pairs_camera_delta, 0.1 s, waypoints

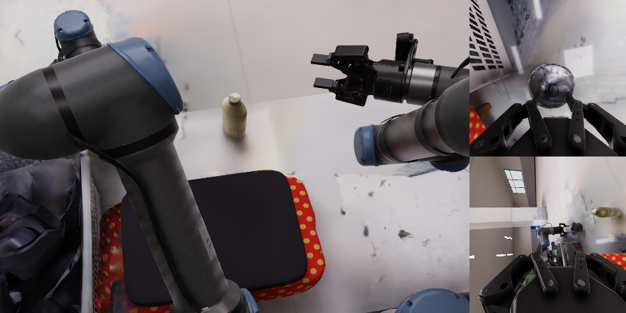R 158 -164 997, -92 -19 35, 20 56 80, 60. L -328 -112 1319, 0 51 86, 2 -86 51, 61. Camera 1213, 0 -51 -86

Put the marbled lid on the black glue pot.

R: position x=+0 y=+0 z=+1 rotation rx=-0.2 ry=+0.3 rz=+0.1 grip=+1 | L: position x=+0 y=-8 z=-13 rotation rx=-0.4 ry=+0.0 rz=-0.5 grip=-1
